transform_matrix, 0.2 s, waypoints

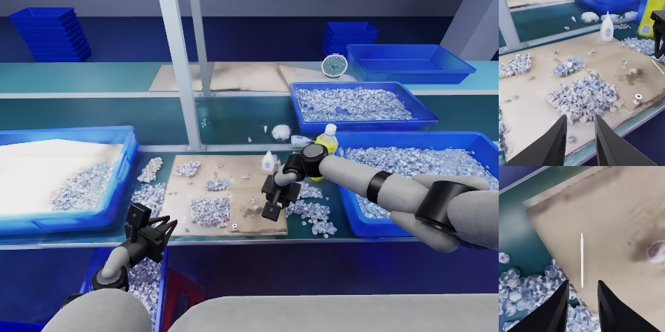R 522 -42 57, 5 -1 -100, 40 92 1, 23. L 410 256 141, 83 -47 -29, -50 -87 0, 23. Base. Camera 65 60 690, 70 -1 -71, -1 -100 1
right matrix: -0.916 0.398 0.046 0.522 0.397 0.918 -0.014 -0.042 -0.048 0.005 -0.999 0.057; gripper: 0.023
left matrix: 0.253 -0.497 0.830 0.410 -0.147 -0.868 -0.475 0.256 0.956 -0.003 -0.292 0.141; gripper: 0.023
base: 0.000 0.000 0.000

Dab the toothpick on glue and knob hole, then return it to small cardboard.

right matrix: -0.913 0.406 0.045 0.522 0.406 0.914 -0.011 -0.042 -0.046 0.008 -0.999 0.057; gripper: 0.024
left matrix: 0.254 -0.487 0.836 0.411 -0.148 -0.873 -0.464 0.255 0.956 -0.006 -0.294 0.141; gripper: 0.024
base: -0.001 0.000 0.000
